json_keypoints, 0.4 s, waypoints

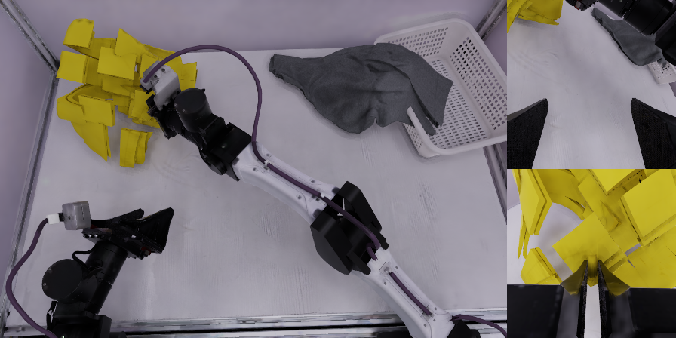R 494 245 154, 63 75 -20, 76 -65 -2, 9. L 255 230 166, 94 -33 -12, -19 -77 61, 88. Camera 35 32 856, 40 0 -92, -3 -100 -1
{"right": {"points": [417.9, 155.2, 177.9, 482.7, 254.4, 153.9, 504.7, 235.7, 153.4]}, "left": {"points": [142.4, 269.5, 180.4, 244.2, 188.2, 198.9, 265.2, 271.3, 133.2]}}

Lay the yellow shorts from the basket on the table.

{"right": {"points": [425.8, 156.6, 184.4, 499.0, 251.1, 169.7, 513.7, 237.5, 169.7]}, "left": {"points": [142.4, 269.5, 180.6, 244.2, 188.2, 199.2, 265.3, 271.3, 133.5]}}
